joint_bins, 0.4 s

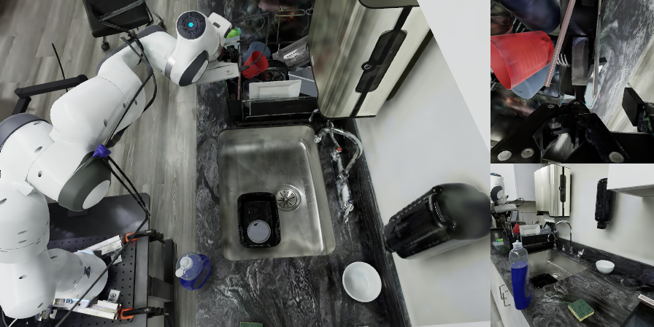R joints 22 30 31 -90 -2 145 -46, 514 615 284, 16 50 -85, -98 1 -18, 44. Camera 515 -189 1085, 5 45 -89, 99 -12 -1

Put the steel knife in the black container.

136 142 122 138 122 132 131 126
